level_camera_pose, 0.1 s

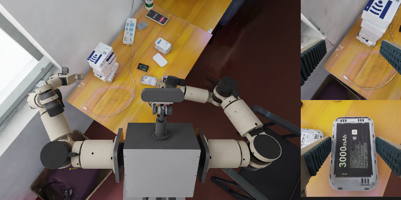R 119 1165 487, 6 80 60, 99 1 -10, 63. L -398 924 428, -1 82 57, 100 -1 3, 76. Camera 1215, 1 95 30, 100 -1 0
R530791372506580560599501490063 L401731357499582557600499503076

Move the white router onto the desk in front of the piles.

R531793371512580559598500480052
